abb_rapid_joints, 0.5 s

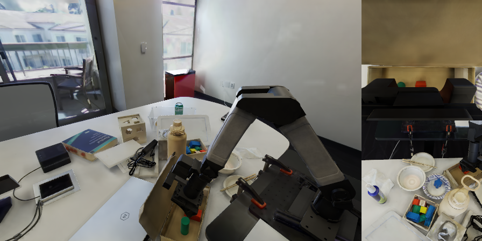R joints 32 133 60 4 1 1, 322 201 30, 32 19 -93, 51 -86 0, 43. Camera 45 524 637, 65 -60 -47, -67 -74 3
MoveAbsJ [32.1,132.7,60.2,4.1,0.5,1.5], vmax, fine, tool0;
g_MoveTo 42.7;

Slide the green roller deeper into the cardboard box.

MoveAbsJ [31.9,132.2,60.0,3.9,0.8,1.5], vmax, fine, tool0;
g_MoveTo 42.9;
